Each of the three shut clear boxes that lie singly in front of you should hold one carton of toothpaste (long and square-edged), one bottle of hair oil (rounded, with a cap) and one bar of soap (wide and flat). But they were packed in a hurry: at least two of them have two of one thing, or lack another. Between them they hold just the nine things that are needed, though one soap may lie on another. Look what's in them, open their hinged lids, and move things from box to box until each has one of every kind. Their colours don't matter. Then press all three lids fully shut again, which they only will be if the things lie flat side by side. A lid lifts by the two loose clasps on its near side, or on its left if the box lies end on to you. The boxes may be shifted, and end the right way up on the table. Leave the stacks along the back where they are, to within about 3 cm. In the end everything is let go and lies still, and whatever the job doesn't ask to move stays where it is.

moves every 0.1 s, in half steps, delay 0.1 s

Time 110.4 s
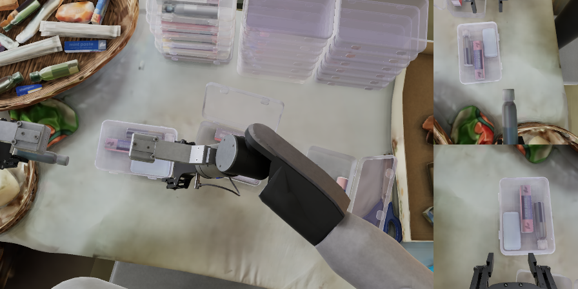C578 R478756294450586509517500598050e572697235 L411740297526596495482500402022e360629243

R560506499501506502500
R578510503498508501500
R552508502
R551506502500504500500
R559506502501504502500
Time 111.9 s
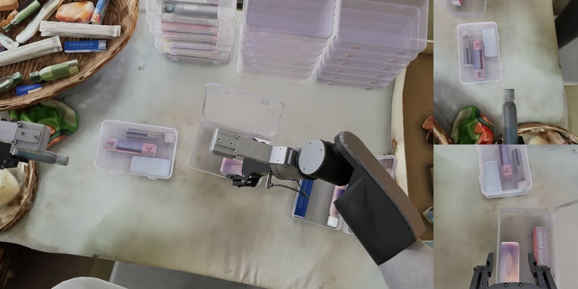C578 R509759296448585513526501597050e587691221 L411740297526596495482500402022e360629243

R516504499
R512504499500502500500
R508504500
R503502497
R501502498
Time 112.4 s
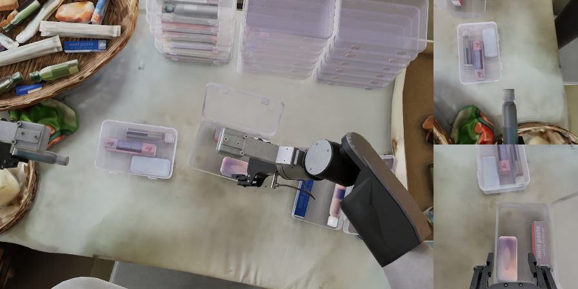C578 R512760296449585514527500596050e588691220 L411740297526596495482500402022e360629243

R499502498
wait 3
R480512504500500500496
R461526509
R461538503
R475542499
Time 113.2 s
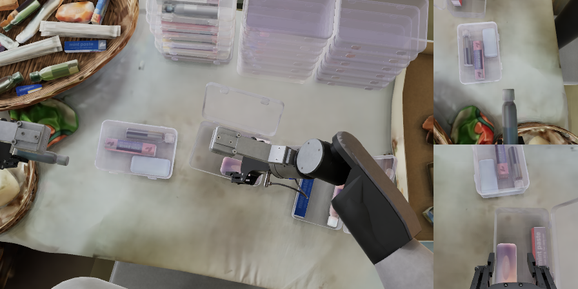C578 R508763297448584515527500596047e586693221 L411740297526596495482500402022e360629243

R489534499
R495526497
R498516501
R501510502
R503510503499502498495
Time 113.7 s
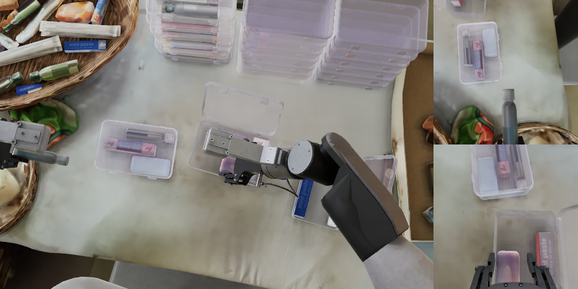C578 R505768298448584514527500596047e583695222 L411740297526596495482500402022e360629243

R506510507499502498495
R506510507499500498495
R509510508
R510514505
R509518502
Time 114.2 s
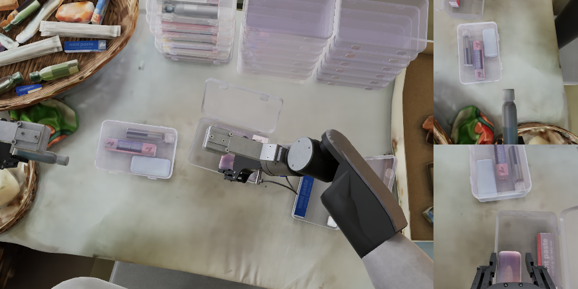C578 R505768299447583514526501596042e582696223 L411740297526596495482500402022e360629243

R508524500
R510530499
R511528495498502494483
R510528491496504495483
R514528490496504495489
